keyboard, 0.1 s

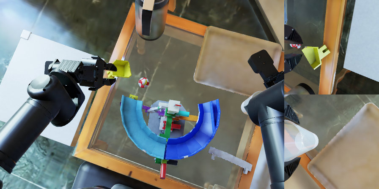R 362 958 155, 0 100 0, 88 0 48, 63. L -99 992 257, 42 89 19, 10 -25 96, 20. Camera 1086, 0 98 19, 100 0 0

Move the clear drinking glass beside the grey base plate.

R> a6 r3 w10 i1 q1 x41 L> x1
